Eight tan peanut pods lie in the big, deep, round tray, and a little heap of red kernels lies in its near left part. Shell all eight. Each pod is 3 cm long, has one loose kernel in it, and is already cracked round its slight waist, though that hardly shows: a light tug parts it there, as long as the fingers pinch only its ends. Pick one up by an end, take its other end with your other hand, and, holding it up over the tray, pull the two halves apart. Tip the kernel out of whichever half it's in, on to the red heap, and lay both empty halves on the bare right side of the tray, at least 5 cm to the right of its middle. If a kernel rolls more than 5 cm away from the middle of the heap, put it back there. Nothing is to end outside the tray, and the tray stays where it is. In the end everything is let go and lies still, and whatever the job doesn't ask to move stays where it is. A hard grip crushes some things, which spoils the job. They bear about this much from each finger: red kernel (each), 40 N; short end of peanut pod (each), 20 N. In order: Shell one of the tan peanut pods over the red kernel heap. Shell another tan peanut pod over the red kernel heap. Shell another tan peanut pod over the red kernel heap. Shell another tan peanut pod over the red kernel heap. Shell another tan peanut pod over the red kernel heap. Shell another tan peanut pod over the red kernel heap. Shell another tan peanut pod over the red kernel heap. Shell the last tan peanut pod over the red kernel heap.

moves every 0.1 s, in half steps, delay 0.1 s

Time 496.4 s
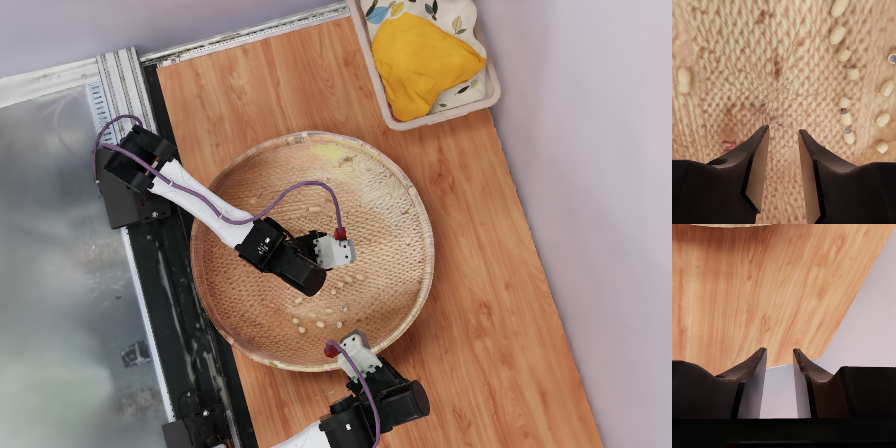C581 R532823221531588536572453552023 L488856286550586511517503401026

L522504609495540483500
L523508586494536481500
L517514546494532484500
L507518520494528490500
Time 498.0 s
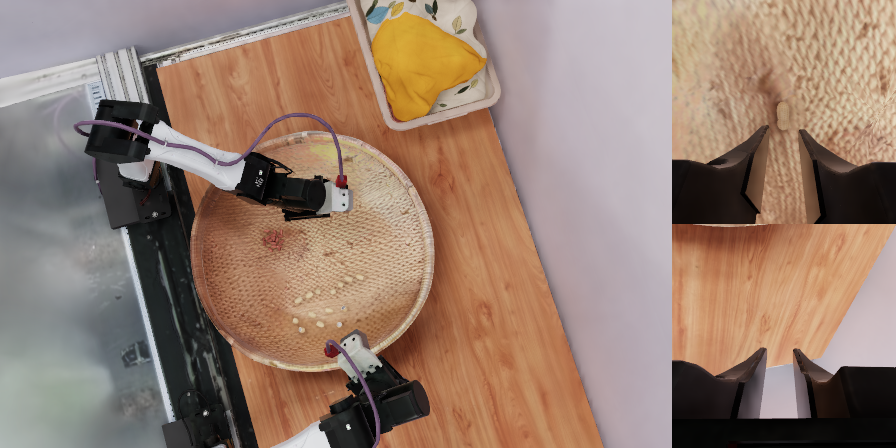C581 R532823221531588536572453552023 L490863311556583500499502400026

L497504500
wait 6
L501512501497496500500
L504522502497494497500
L503530500499494499500
L504534499499494499500
L503534500499494501500
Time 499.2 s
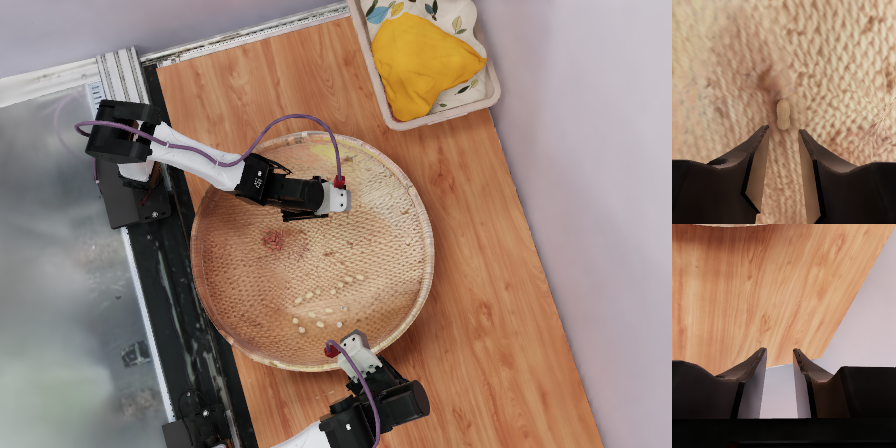C581 R532823221531588536572453552023 L489866311556583500499501400026

L501532504499494501500
L503526503
L504520502
L504514499
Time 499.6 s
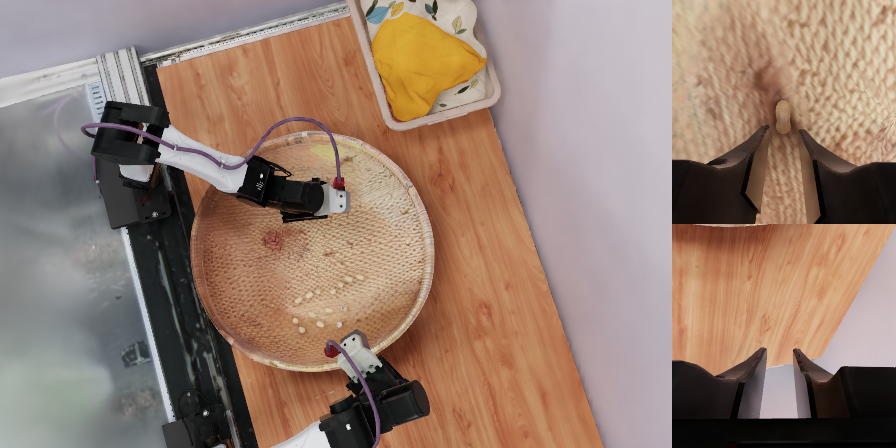C581 R532823221531588536572453552023 L488870311555583501500501400026

L506510500
L506508500
L506508500
L504508499
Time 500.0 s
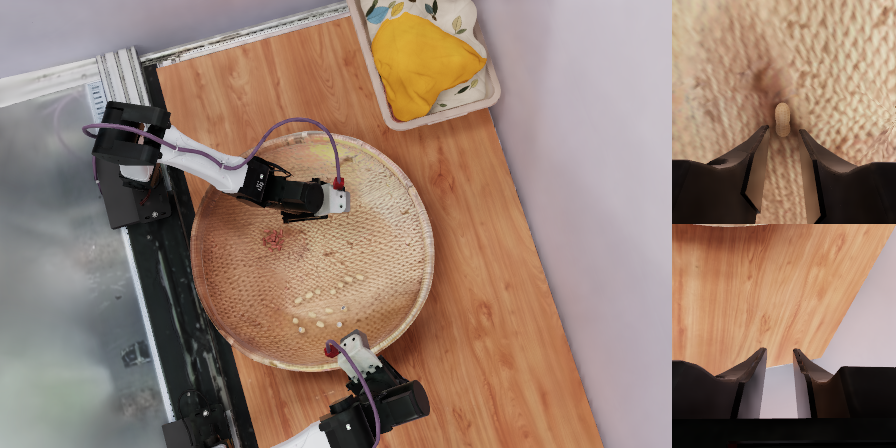C581 R532823221531588536572453552023 L489870311556583501500501400026

L503508500
L503506500
L503504500
L503504500
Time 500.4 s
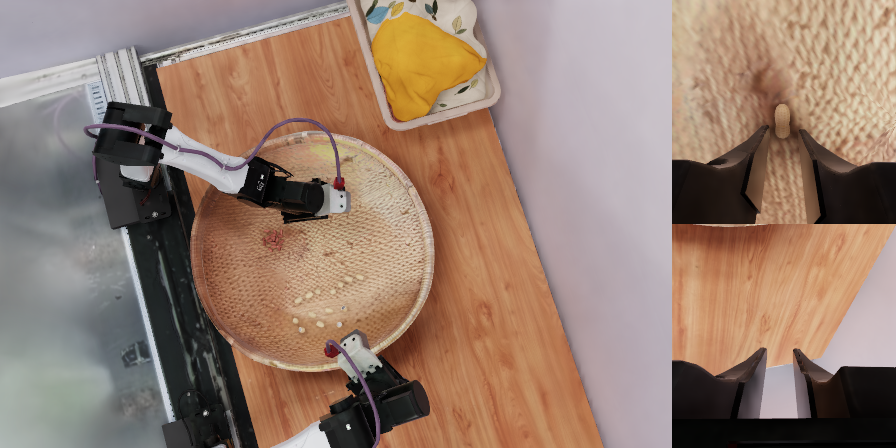C581 R532823221531588536572453552023 L489871311556583501500501400026

L503504500
L503504500
L503504500
L503504500
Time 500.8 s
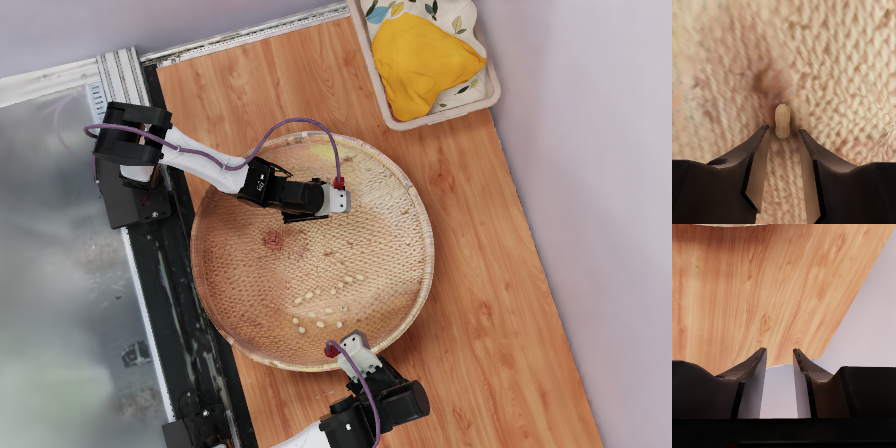C581 R532823221531588536572453552023 L489871311556583501501500400026

L503504500
hold
L503504500
L501504501
R500500500500500500513 L503504500501500501483
R500500500500500500513 L503504500501500501483
R500500500500500500510 L501504499500500500488
L499504496
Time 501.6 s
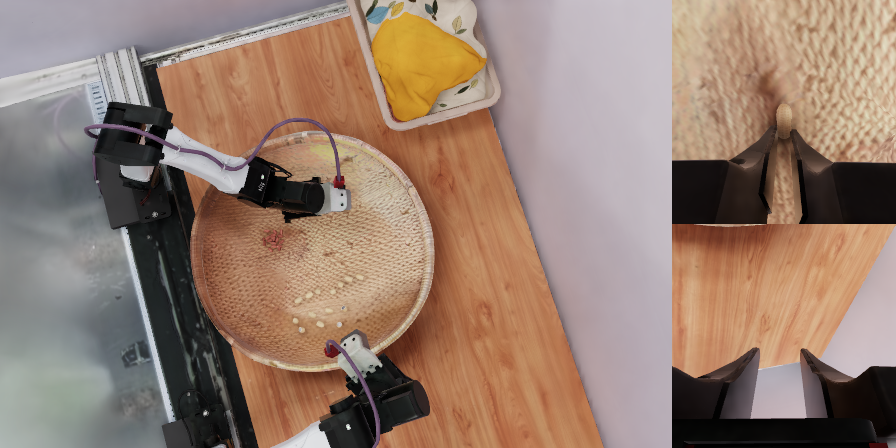C581 R532823221531588536572453552035 L489871312556583503503502400012

L500502494
L499504496
R492498512499500499500 L501484489497508500500
R484494525497502497500 L504466483496512498500
R463492557495494494500 L509428474490524485500
R441488587495488491500 L515390465485534471500
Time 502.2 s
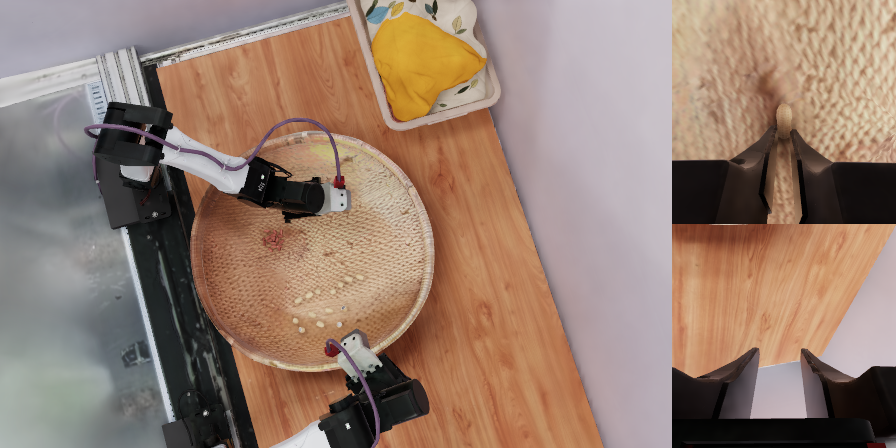C581 R532823221532588535571454553036 L489870311556583502502501400012

R420482617495478488500 L518354460482542452500
R411480625497474487500 L517336453478546439500
R406480626497470484500 L513348448478548436500
R408482628497468484500 L510366445480550435500
